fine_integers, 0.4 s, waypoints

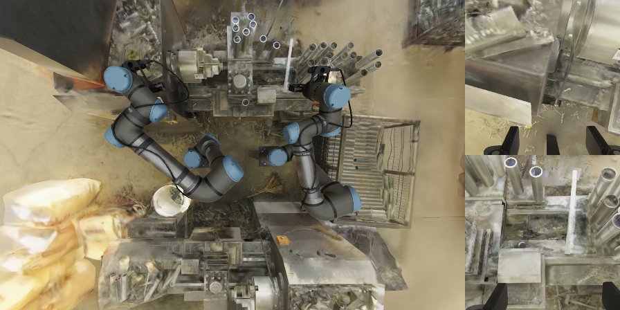R 380 -335 1344, 49 1 -87, 0 -100 -1, 87. L 361 393 1355, 26 8 -96, 24 -97 -1, 66. Camera 64 28 2137, -4 -1 -100, -2 -100 1
37984,-33518,134418,-30292,21,-8008,8741,36076,39341,135471,-30461,-3690,-4238,6559

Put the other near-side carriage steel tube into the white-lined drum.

37986,-33521,134419,-30293,22,-8009,8744,45457,25890,128001,-30898,1764,-5719,6592
